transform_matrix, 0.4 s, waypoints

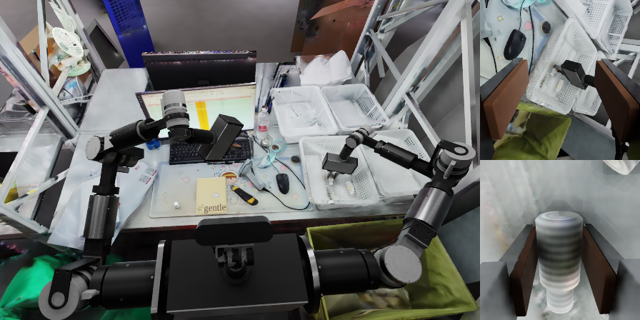R 508 -512 22, 0 1 -100, -29 -96 -1, 23. L 419 -39 469, 44 -57 -70, 43 -55 72, 40. Camera -129 -1 1172, 56 -3 -83, -6 -100 0
right matrix: 0.957 -0.290 0.003 0.508 -0.290 -0.957 0.005 -0.512 0.001 -0.006 -1.000 0.022; gripper: 0.023
left matrix: 0.790 0.426 0.442 0.419 0.613 -0.550 -0.567 -0.039 0.002 0.719 -0.695 0.469; gripper: 0.040

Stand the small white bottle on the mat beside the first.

right matrix: 0.947 -0.321 -0.027 0.505 -0.320 -0.947 0.028 -0.490 -0.034 -0.018 -0.999 0.083; gripper: 0.000
left matrix: 0.789 0.427 0.442 0.419 0.615 -0.549 -0.567 -0.039 0.001 0.719 -0.695 0.469
